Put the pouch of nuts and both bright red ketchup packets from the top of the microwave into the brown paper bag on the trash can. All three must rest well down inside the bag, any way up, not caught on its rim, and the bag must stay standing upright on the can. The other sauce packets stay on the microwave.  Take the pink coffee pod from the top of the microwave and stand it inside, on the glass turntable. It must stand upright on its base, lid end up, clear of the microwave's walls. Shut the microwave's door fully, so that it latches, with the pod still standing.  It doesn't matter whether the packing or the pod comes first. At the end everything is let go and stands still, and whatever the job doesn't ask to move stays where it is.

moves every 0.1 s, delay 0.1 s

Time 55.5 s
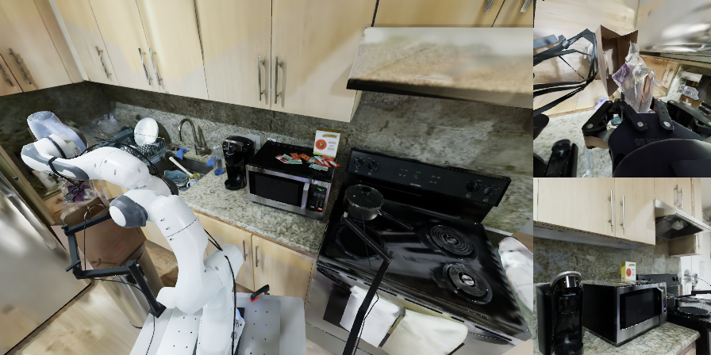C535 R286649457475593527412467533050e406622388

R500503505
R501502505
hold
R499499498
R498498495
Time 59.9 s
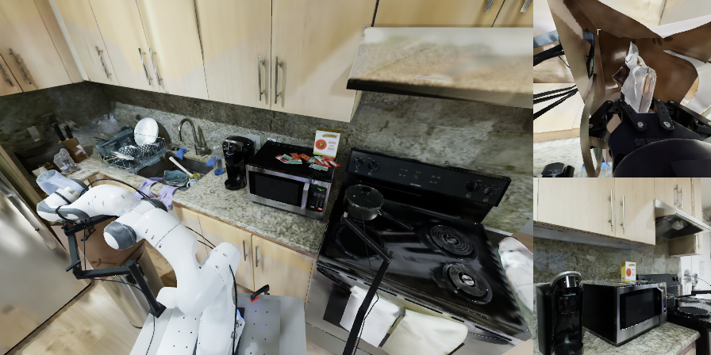C535 R274714455493597525407484534050e389650390

hold
hold
hold
hold
R501500499500501499514
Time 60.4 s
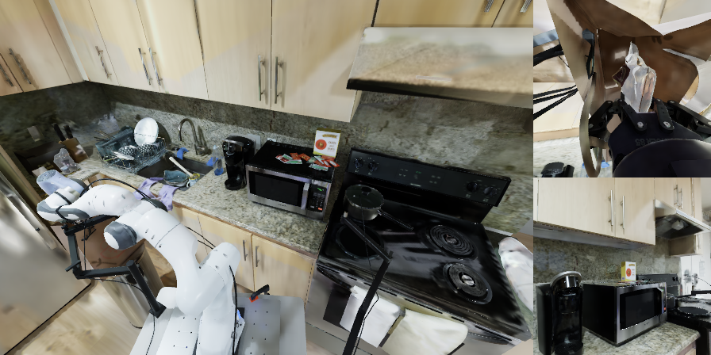C535 R274714455493596526407484534050e389650390

R501500499500501499509
R501500499500500499509
R502501498
R503506497
R504507497
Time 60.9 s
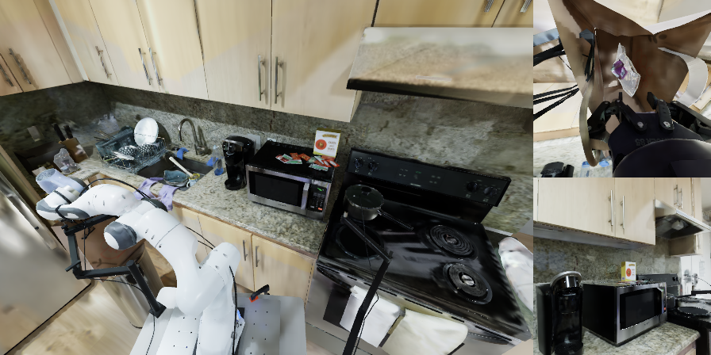C535 R273712456492596526408483535058e389650390

R504507498
R503505499
R502504500
hold
hold
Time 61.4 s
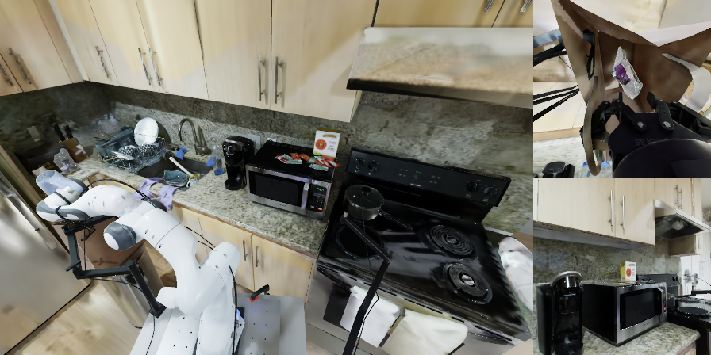C535 R274714455494597525407485535058e389651390

R500493502502500501500
R500488504
R500469506505501503500
R500450509506501504500
R508428505504501505500
R517414501502501505500
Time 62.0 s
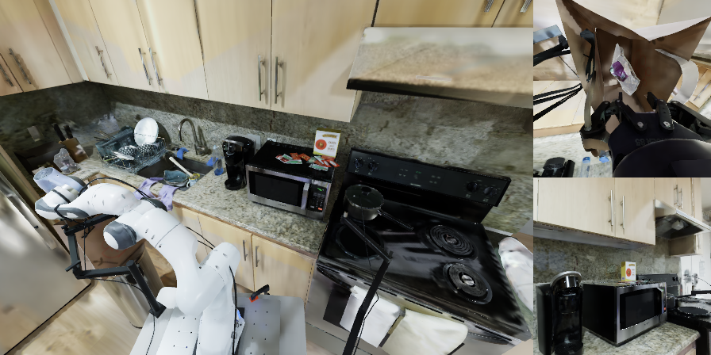C535 R273701458490595530408480534058e392644389

R526407498500500507500
R532406495499499508500
R535409493497498509500
R534412491497497510500
R540420496496496508500
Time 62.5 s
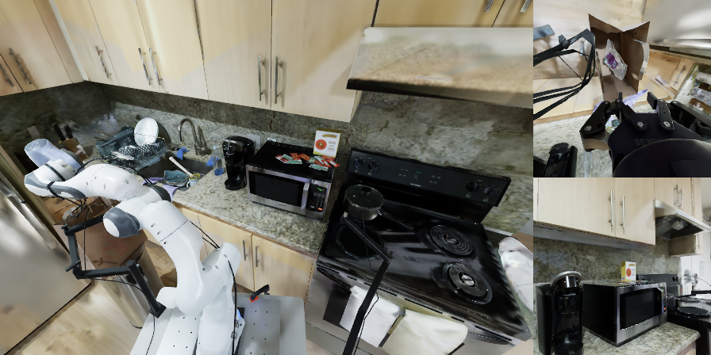C535 R280668459481593531411470534058e400629388

R546428502495495506500
R561453519495493501500
R573475534497492498500
R580492545498492496500
R583500547498491495500
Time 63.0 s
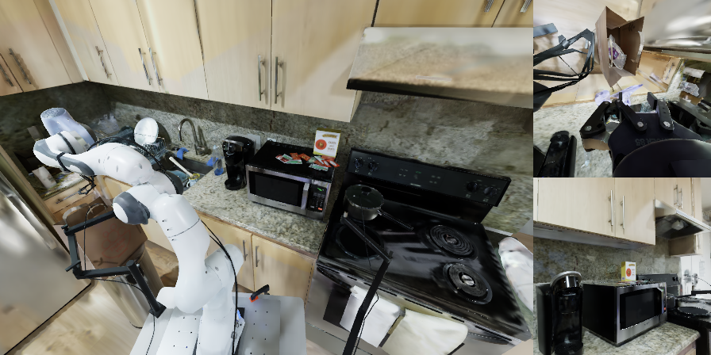C535 R301647471477593528409469529058e414616389

R583500546499491496500
R582498545500491496500
R584497542500491496500
R585496540500491496500
R588498534500491496500
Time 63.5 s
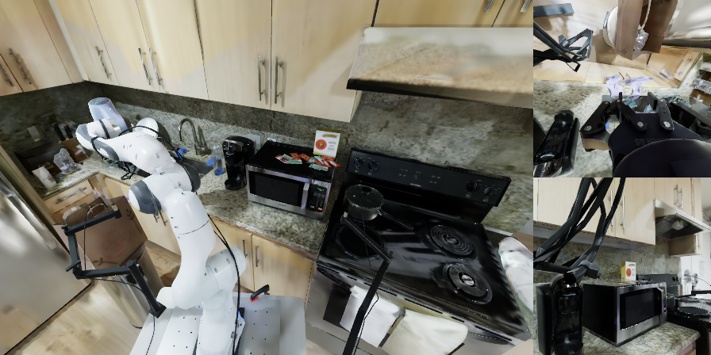C535 R332647493482595526405477520058e427610392

R591499530500491496500
R594500522500492496500
R596500517501492496500
R598501510501492497500
R598503506501492497500
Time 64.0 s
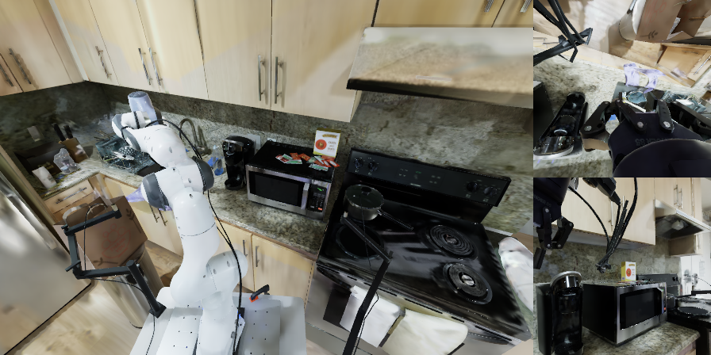C535 R370646508488596525401485509058e439604389

R599504504501492498500
R598505503502492498500
R597505504503492498500
R596505504503492498500
R595506504503493498500
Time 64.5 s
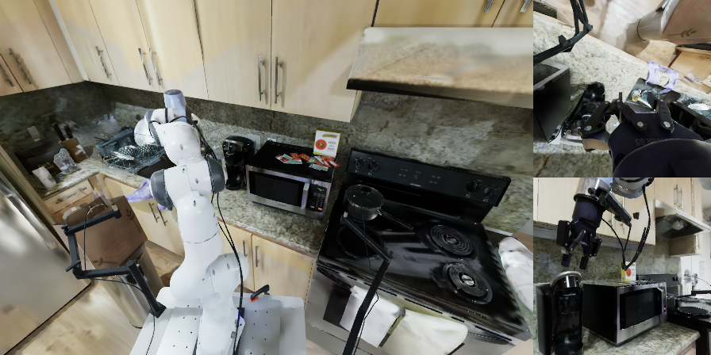C535 R405647513492597524400492501058e449600384

R595506505504493499500
R594506504505493499500
R594505503506493500500
R594505501507494500500
R594504499508495501500
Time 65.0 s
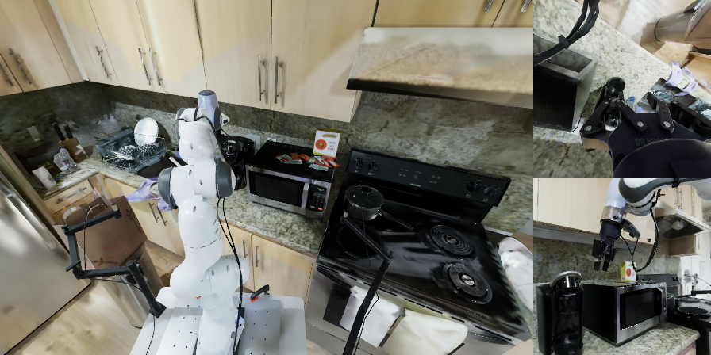C535 R443648517496596526400498492058e456598380

R594504497509495501500
R594504496511495502500
R594505494512496503500
R594505492513497503500
R594505489514498503500
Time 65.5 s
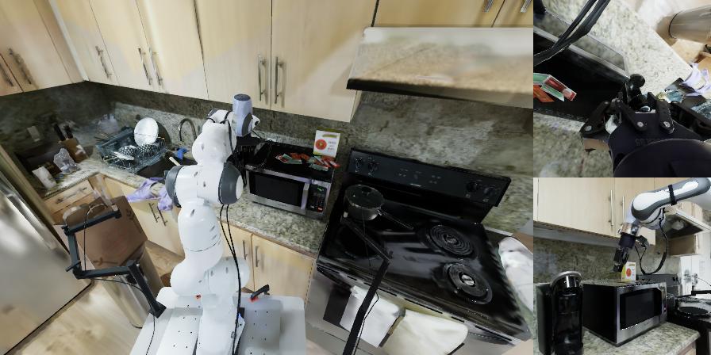C535 R484650517494593536401499486058e463597377

R594504488516498504500
R594504486517499504500
R595504485517500504500
R596504484518500504500
R597504486518501504500
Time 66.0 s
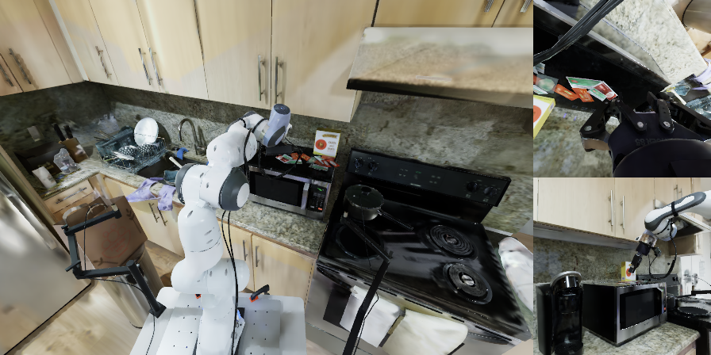C535 R519650513487584552402495483058e468597376

R600506489518501503500
R602507492517502503500
R603506497516502502500
R602506501514502502500
R601506507513501502500
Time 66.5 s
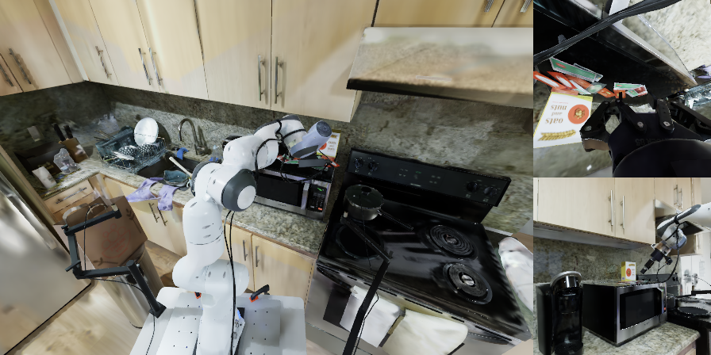C535 R554652509482571569402493481058e478603385

R601507511512501502500
R601508515511501501500
R602508518511502501500
R596511521510502501500
R590513522509502501500
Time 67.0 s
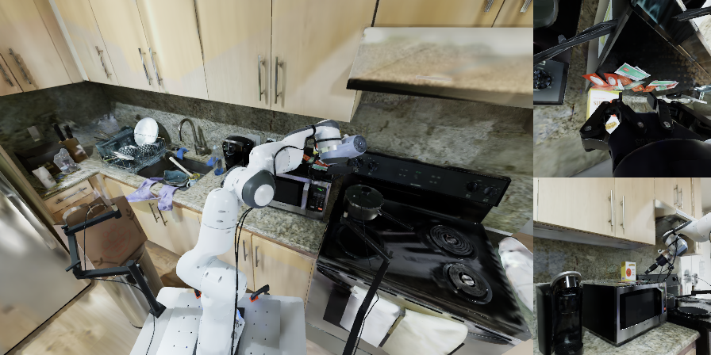C535 R585654514479560578402492480058e495618399

R567516521506501500500
R547515519504502500500
R529507516503502499500
R519500511502503500500
R517494504502504501500
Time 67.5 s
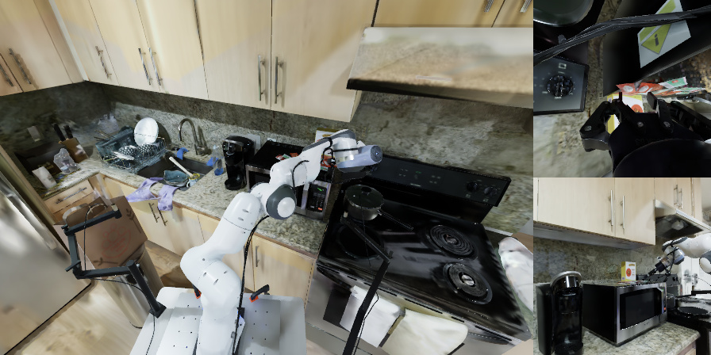C535 R595663521478558578403494477058e509634404

R518491498502505501500
R519491493503505502500
R519492491503505502500
R518493491503505502500
R518493492503505502500
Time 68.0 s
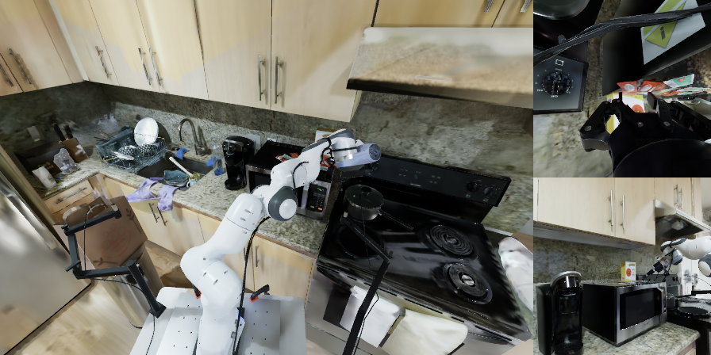C535 R596661521478557579403494478058e511637404

R515494494502504502500
R511496497501503501500
R505499500
R501500502
R499501503
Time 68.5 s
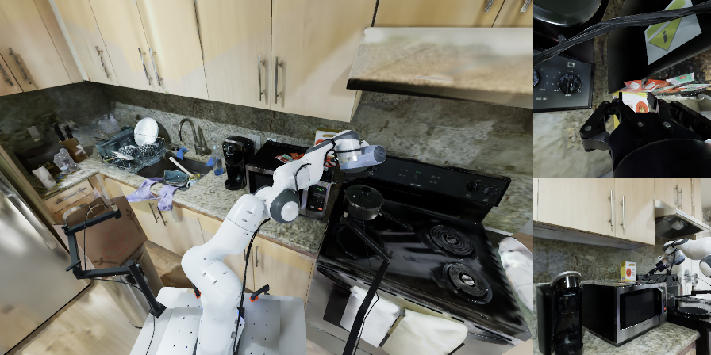C535 R600660520480556580402492481058e512637403

R500500502
hold
hold
hold
hold
hold
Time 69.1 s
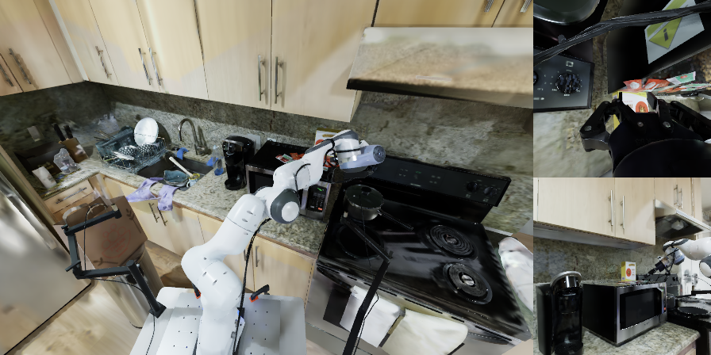C535 R599660520480556580402493481058e512638404

hold
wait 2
R499499503500500500491
R499497505500500500491
R499502508500499499493
R499507510
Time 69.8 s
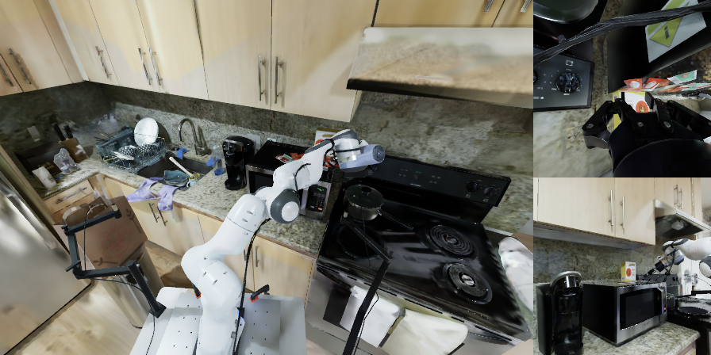C535 R599660521480556580402493480049e513639404

R499510509
R500510507500498499500
R500505504
R501501502
R502499500
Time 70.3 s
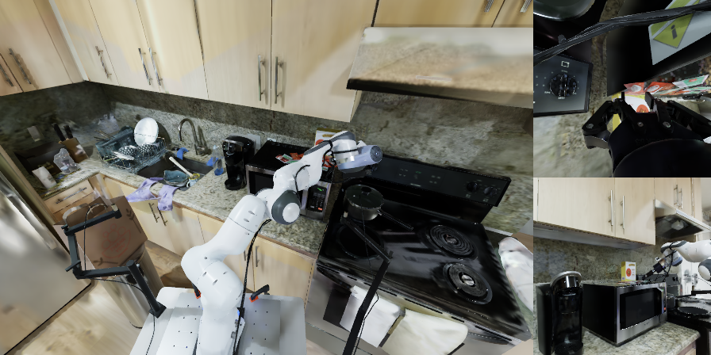C535 R598663524479557580402494479049e513641405

R502497499
R502498498
R502498498
R501498498
hold
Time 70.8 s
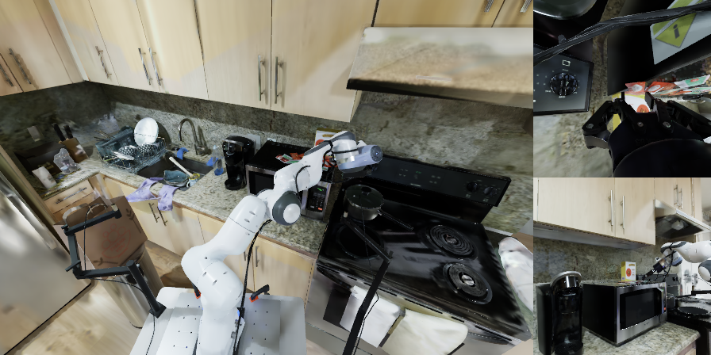C535 R599663524480556580402494479049e514642405

hold
R497500500
R497501500
R497501500
R498501499
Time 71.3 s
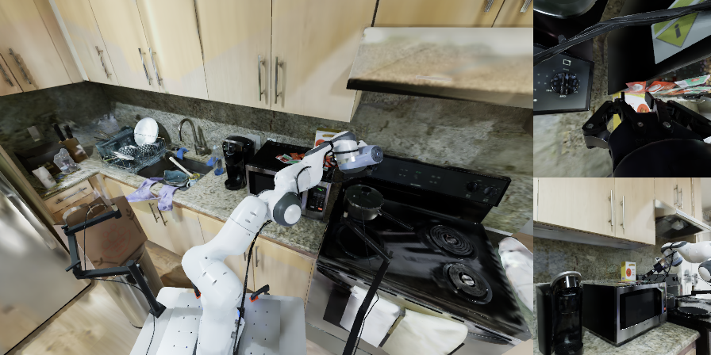C535 R599662524479556580402494479049e514643405

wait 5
R500502499
R500504499
R500505499
R500507499
R500508499
R500509499
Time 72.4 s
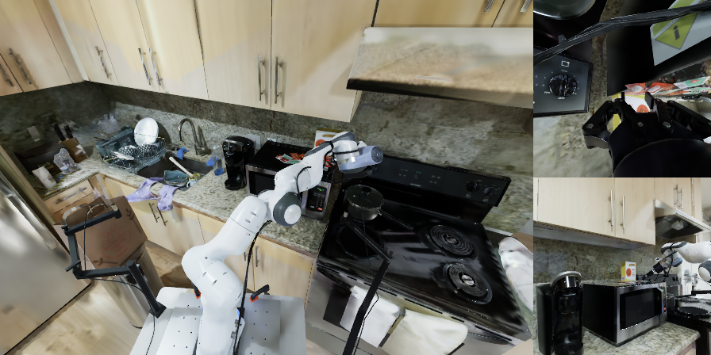C535 R599664524479556580403493479049e514643405

R500509500
R499509500
R499509501
R499508501
R499507502
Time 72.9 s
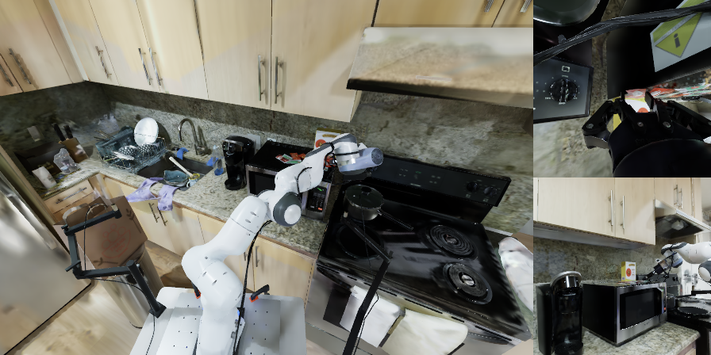C535 R599666523478557580403493479049e514643405

R499505502
R499505502
R499505502
R499505502
R499505502
R499505502
R499505502
R499505502
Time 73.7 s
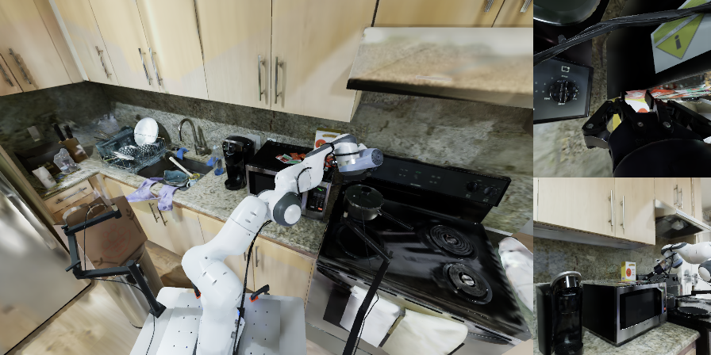C535 R599666523478556580403493478049e514642405

R499505502
R499505501
R499505501
R500505500
R500505500
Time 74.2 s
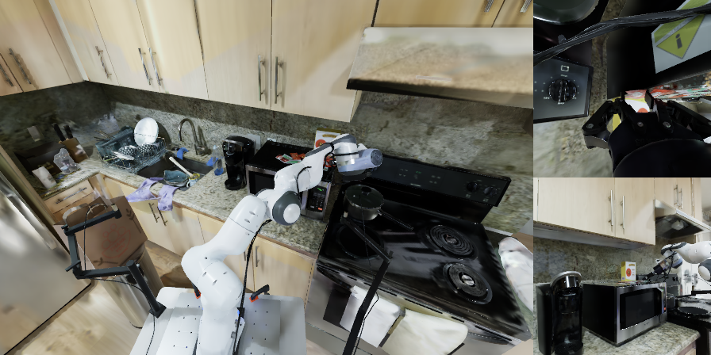C535 R599666523479556580403494478049e513642405

R500505500
R500505500
R500505500499501500460
R500505500499501500460
R500506500499501500460
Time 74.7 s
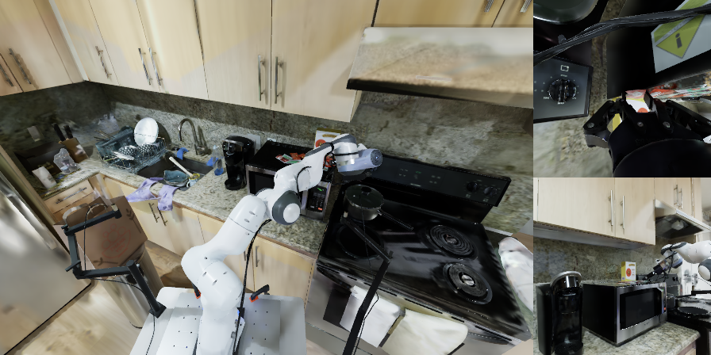C535 R598666524478555581403494478035e513641405

R502507499499501500465
R503507499499501499469
R503507499499500499469
R503507499499500499470
R503507499
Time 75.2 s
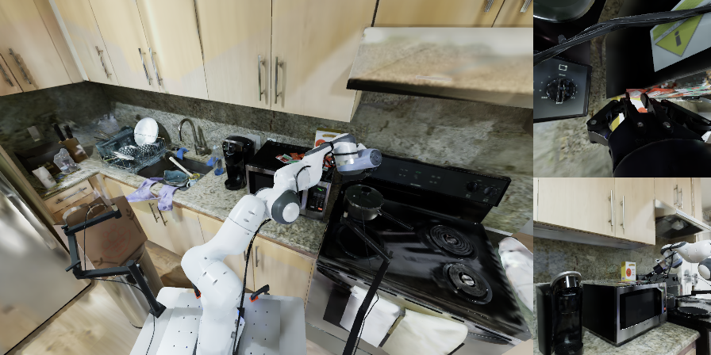C535 R598666524479555581403494478030e513640405

R503507499
R503507499
R503507499
R503504499
R503502499
R503495499
R503488498
R503478494
R504469489
R504464485
R503464480
R501469481
R499475484
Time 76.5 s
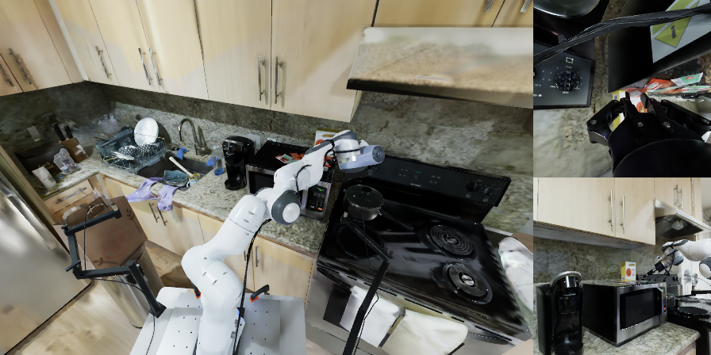C535 R600658520480555581402496479030e513639403

R498482489498500502490
R497487492498500502490
R497490494498500503490
R497490494498500503490
R497490494498500502490
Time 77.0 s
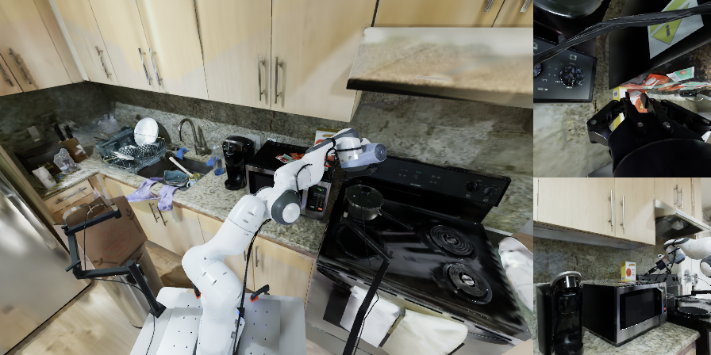C535 R600657519480555581402496479030e513638402

R497490494
R498490494
R499491496
R500495497
hold
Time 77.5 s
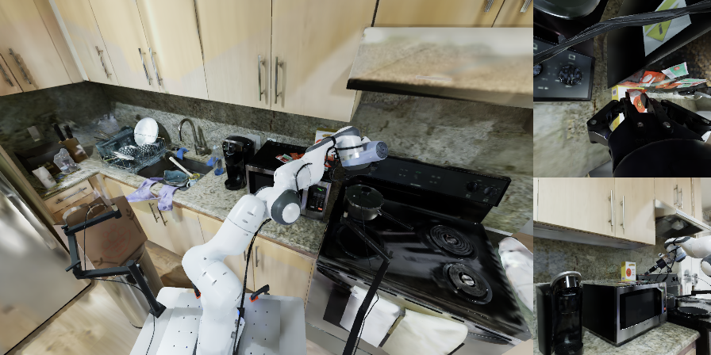C535 R599654518479556580402494479030e513637402

R501502501
R501502501
R501502502
R501502502
R501502502
R501502502
R501502501
R501502501
hold
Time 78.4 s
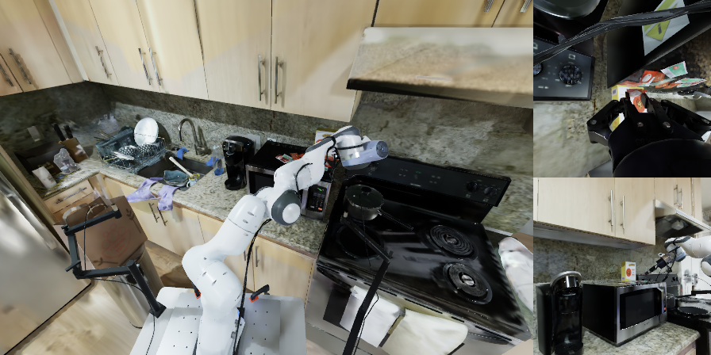C535 R599654518479556580402494479030e513637402

hold
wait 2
R492499498
R484499497498500500490
R459498491495500499490
R437496486493501498490
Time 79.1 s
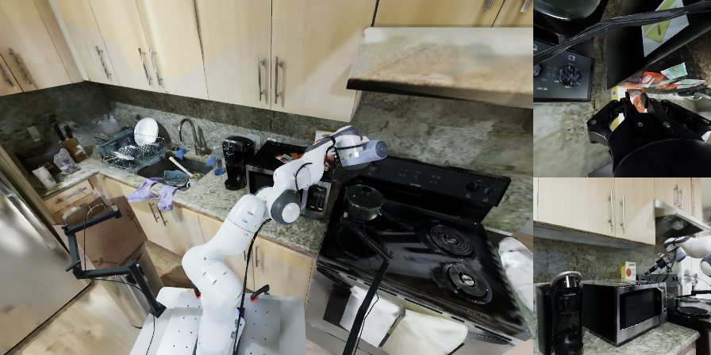C535 R596655518480560578402494479030e506630401

R414493481492501497490
R395493475491500498490
R383500471490500500490
R379514467489500502490
R378523472488500503490
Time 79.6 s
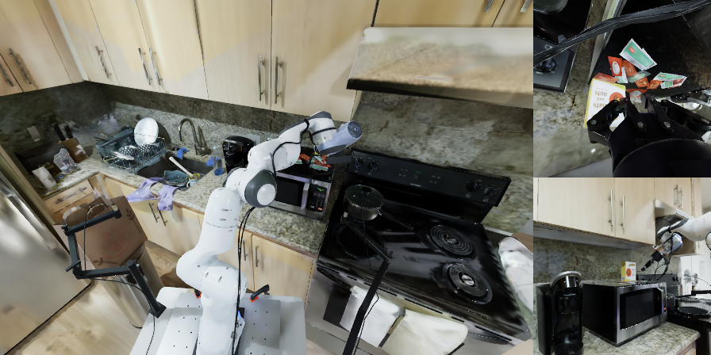C535 R570647517487570570402499482030e487612396

R378521479487500502490
R379515487487499501490
R380510493488499499490
R383508497488499499490
R385507498488498498490
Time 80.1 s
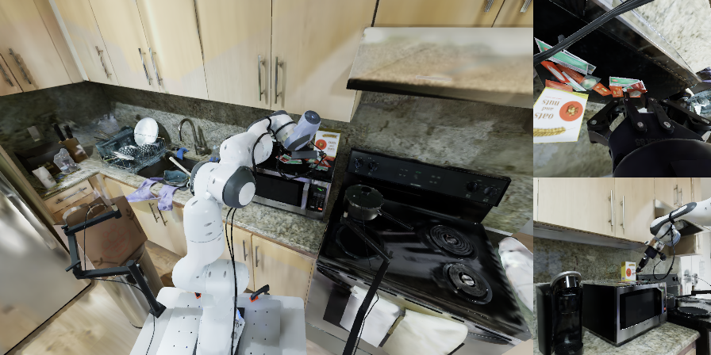C535 R530649516489582556401497485030e470599382

R388507498488498498490
R390507499488498497490
R391507497489496497490
R391507495488495498490
R392506491489494498490
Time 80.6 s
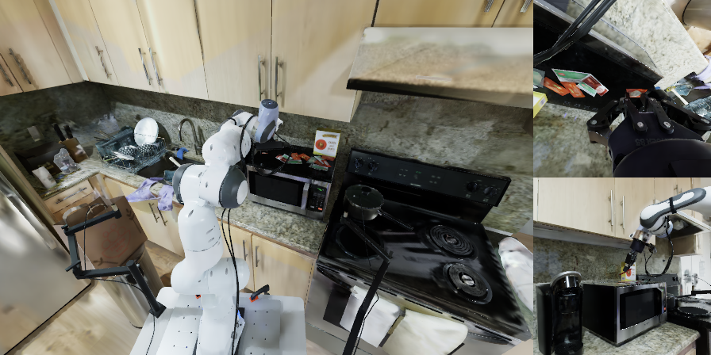C535 R492648519493590543401499486030e464597376

R394504489489493497490
R395502488490491497490
R395501487491490497490
R396501486492488497490
R396502486493487497490
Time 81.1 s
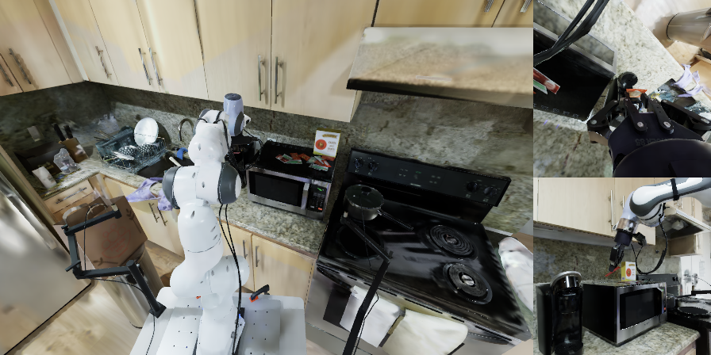C535 R454647518492594533402500478030e458597377

R397503485495486497490
R397504484496485497490
R398504482496484497490
R398504481497483497490
R399503480498482497490
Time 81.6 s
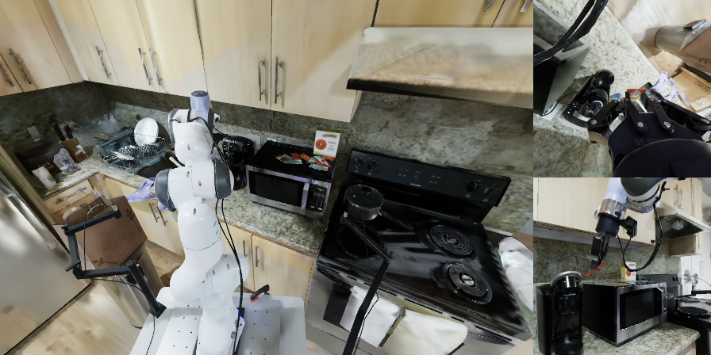C535 R413646513489595528408500462030e451598380

R399503479498482497490
R398503479499481497490
R398502479499481496490
R398503478499481496490
R399504477499482497490
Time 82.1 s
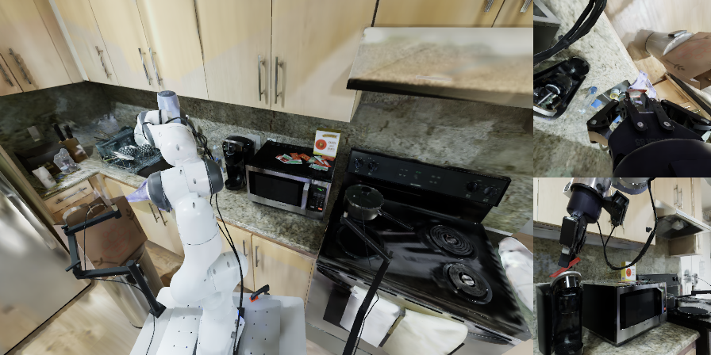C535 R377645507485595526417502444030e443601385

R400506473499482497490
R402508469499482497490
R405511463499482497490
R407513458500482497490
R412516452500482497490
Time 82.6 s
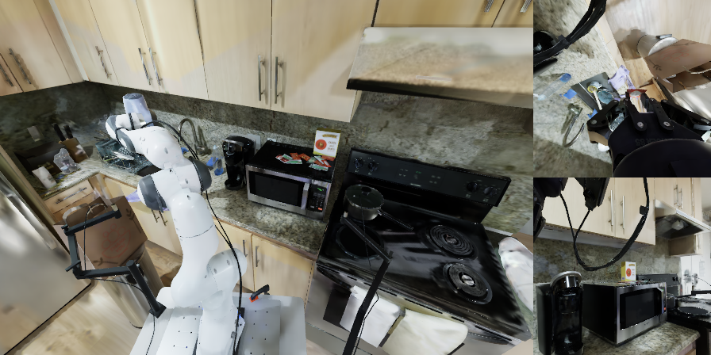C535 R342648496481595523429503430030e431607390

R415519447500482497490
R419521442500482497490
R421522439500482497490
R422522438500483498490
R423522437501483498490
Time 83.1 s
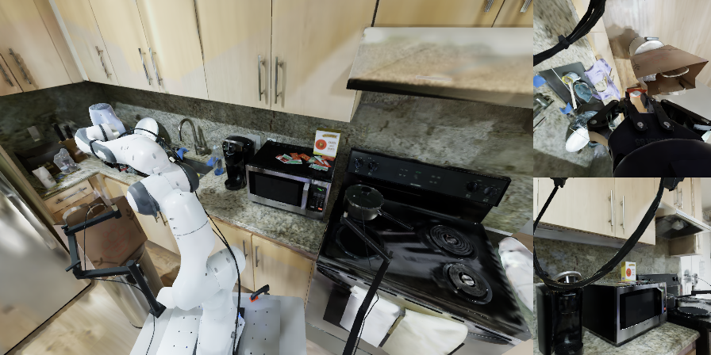C535 R315656477479596519443504418030e421612390

R422522437501483499490
R422522437501483499490
R424528440501484499490
R426533443501485498490
R436545453501487496490
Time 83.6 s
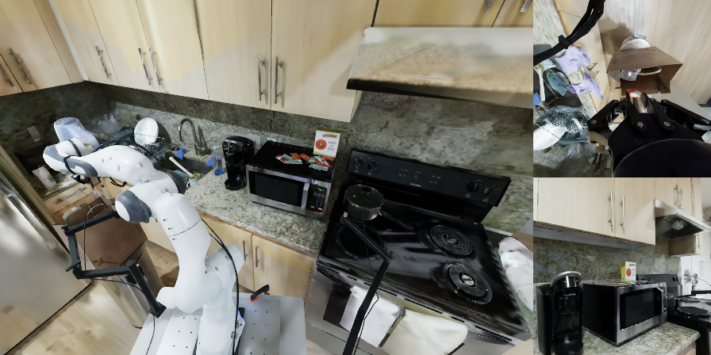C535 R290666458478596517456506410030e408621389

R445555460501490494490
R458563469500492493490
R466566475500494492490
R474564479500495492490
R479560480500496493490
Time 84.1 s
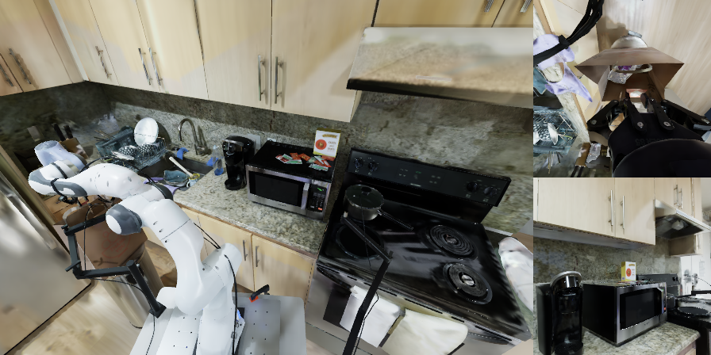C535 R278688452485597517460509409030e397634390

R484555480499496494490
R488551480498496494490e483531498
R491547481498496494490
R492546480498496495490
R492540479498495496490
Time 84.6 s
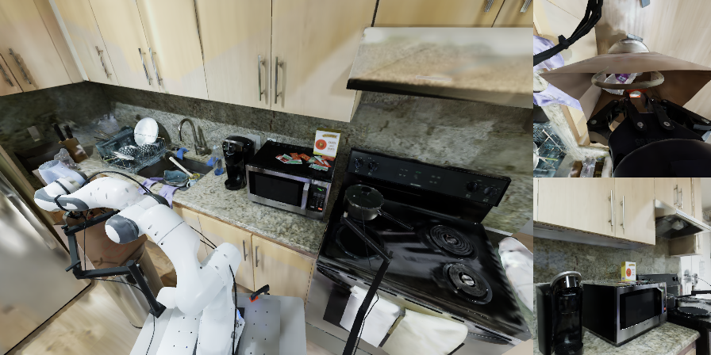C535 R277711451493599514460510409030e391647391

R491535478498495496490
R490523479498495498490
R489515480499495499490
R491507481499495499490
R491501481500495499490
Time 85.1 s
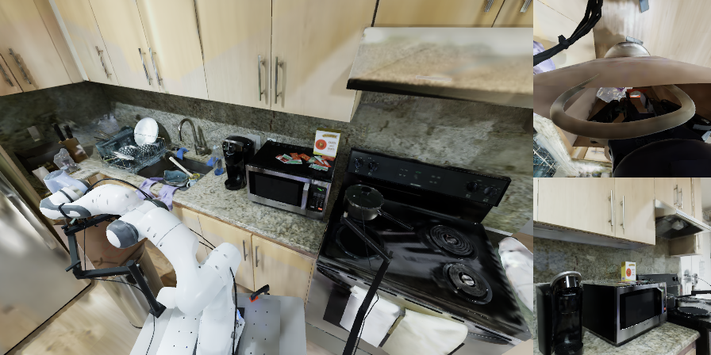C535 R277720450496599513461510409030e389652392

R491499481500495500490
R492498480500495499490
R492499480499495499490
R493499481499495499490
R494500483499496499490
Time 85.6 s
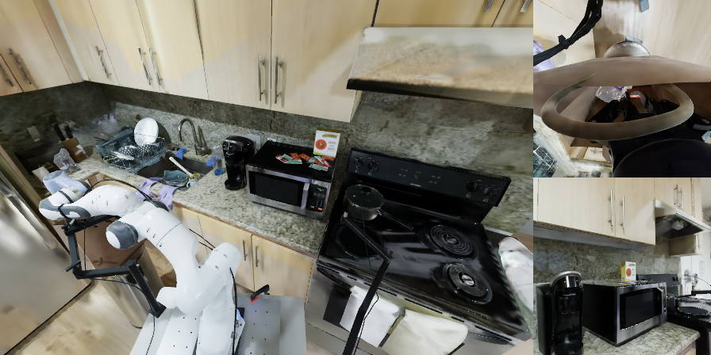C535 R275720448495599513462510408030e389653391

R496500489500496499490
R499500495
hold
R502500502
R502500502
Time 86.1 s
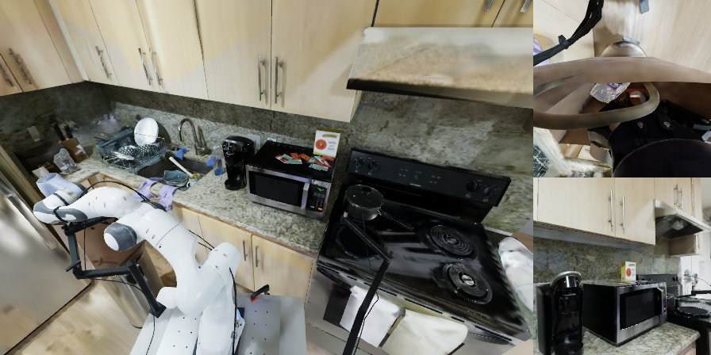C535 R274720445496599513465511407030e388653390

R501500502
hold
hold
hold
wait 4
R500500500499501500514
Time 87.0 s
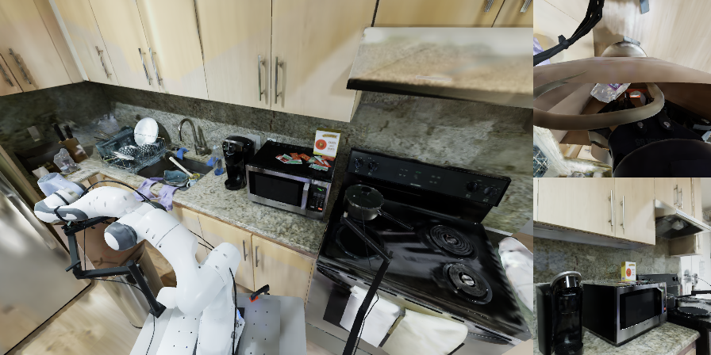C535 R275720445496599513465510407030e388653390

R500500500500501500512
R500500500500500501512e501498501
hold
hold
hold
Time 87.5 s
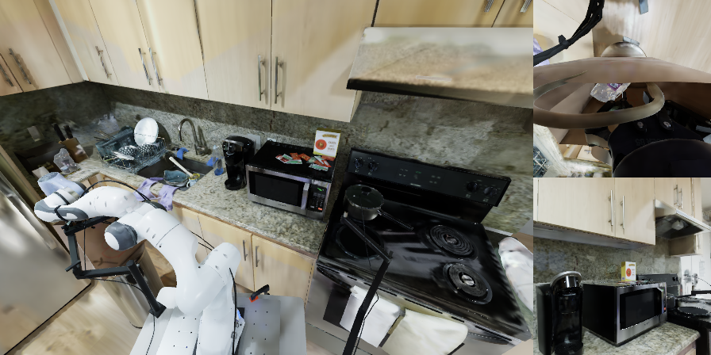C535 R275720445496599512465509407042e388653390

hold
hold
hold
R501498499
R502497499
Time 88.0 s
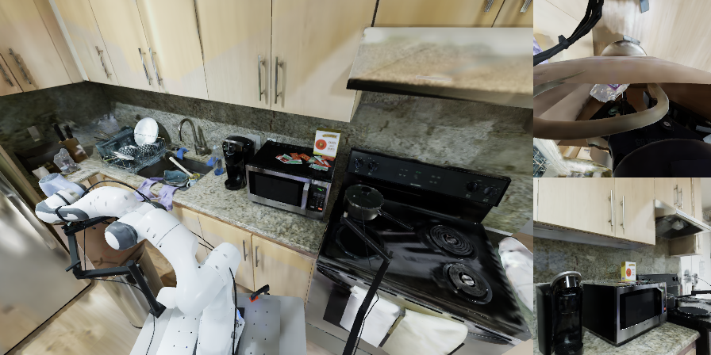C535 R274720445495599512466510407042e389652390

R501492500
R501487501e501495499
R500473502501501502500
R501460503502501503500e506482498
R502447504502501504500
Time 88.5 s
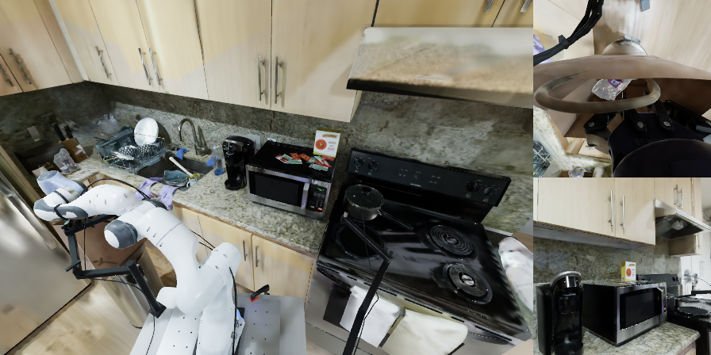C535 R274712446492599514465511407042e390647390

R503438505502501504500
R508431505502501505500
R513427505501500505500
R520423505499500506500
R526420505498499506500
